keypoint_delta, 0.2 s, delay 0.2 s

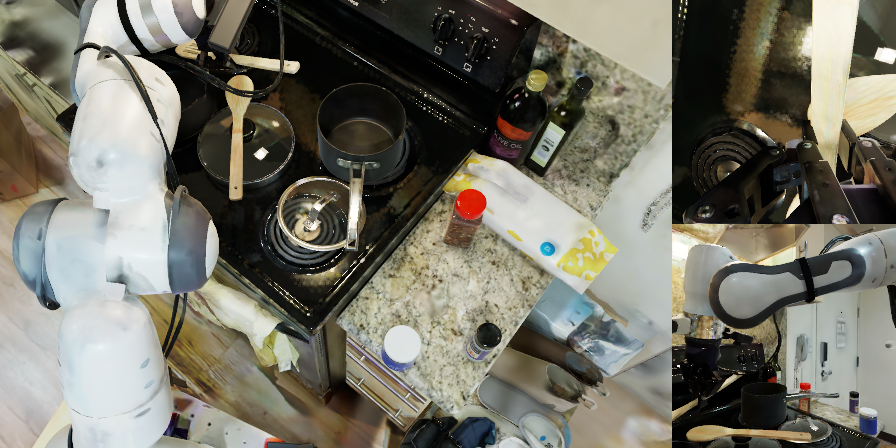R -213 850 792, 24 95 19, -37 27 -89, 21. Camera 1003, -1 89 45, 100 1 0

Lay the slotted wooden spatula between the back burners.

R553496531464504502485494537
